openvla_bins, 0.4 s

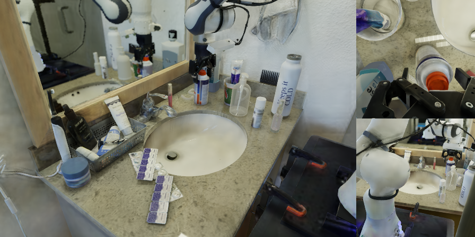R 106 -169 1042, 2 86 52, -71 37 -59, 87. Camera 498, 0 -86 -51

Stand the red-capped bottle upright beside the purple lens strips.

128 128 128 128 127 127 125
